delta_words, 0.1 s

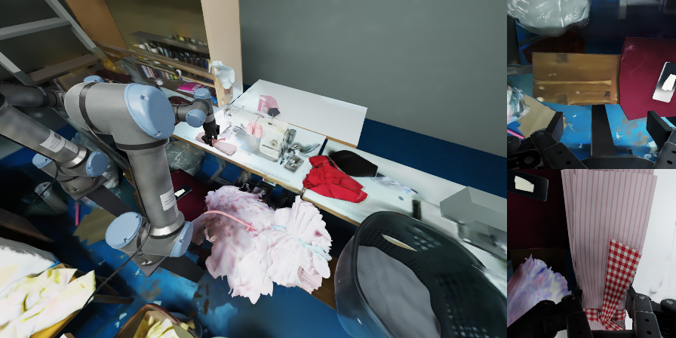R -234 734 778, 0 100 0, 48 0 88, 42. L -760 714 849, 0 100 0, 88 0 -48, 87. Camera 855, 1 79 62, 100 -1 0

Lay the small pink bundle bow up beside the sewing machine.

R right 72 down 80 away 35 close 40 L right 0 tipaway 0 open 1
